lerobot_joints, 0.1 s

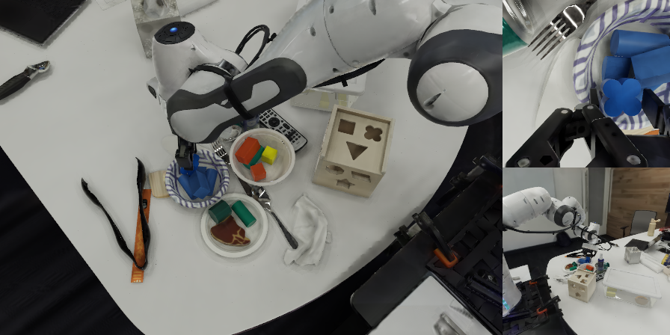R joints 12 72 16 -66 -9 133 -22, 657 316 66, -11 12 -99, -70 70 16, 48. Camera 219 508 918, 34 -30 -89, -65 -76 0
{"j1.pos": 12.0, "j2.pos": 71.9, "j3.pos": 16.4, "j4.pos": -65.7, "j5.pos": -9.3, "j6.pos": 132.8, "j7.pos": -21.7, "grip.pos": 55}

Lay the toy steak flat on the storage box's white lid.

{"j1.pos": 11.3, "j2.pos": 66.2, "j3.pos": 16.7, "j4.pos": -72.0, "j5.pos": -8.8, "j6.pos": 132.6, "j7.pos": -19.5, "grip.pos": 55}
